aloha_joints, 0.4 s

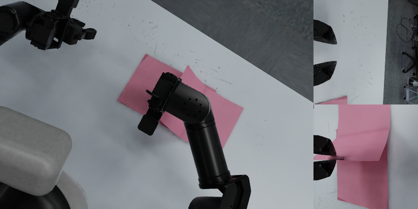R joints -56 -32 56 -97 47 -46 88, 486 -88 140, 33 5 -94, -10 99 2, 8. L joints -22 47 -15 -113 111 58 74, 499 275 152, 58 4 -82, 6 -100 -1, 36. Camera 170 -241 1215, 22 16 -96, 58 -82 0
[-0.389, 0.812, -0.255, -1.966, 1.934, 1.016, 1.285, 0.39, -0.973, -0.559, 0.971, -1.688, 0.820, -0.800, 1.528, 0.09]

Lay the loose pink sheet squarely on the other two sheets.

[-0.389, 0.812, -0.255, -1.966, 1.934, 1.016, 1.285, 0.38, -0.996, -0.317, 1.052, -1.552, 0.917, -0.699, 1.535, 0.00]
